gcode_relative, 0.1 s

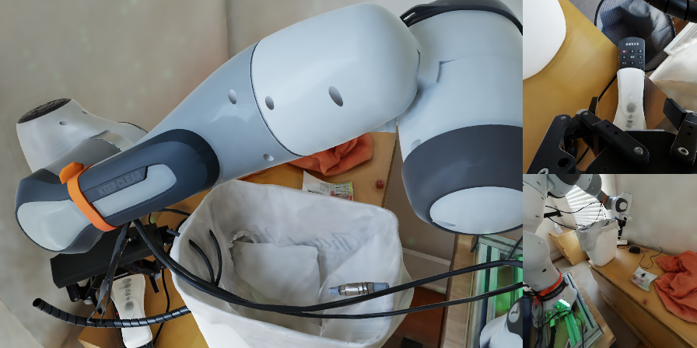R 630 216 97, -23 16 -96, 68 73 -5, 88. Camera 289 441 744, 29 -64 -71, -91 -41 0

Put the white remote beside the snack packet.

G91 G1 X-0.2 Y-0.6 Z0.8 A0.0 B0.0 C0.0 S88.4
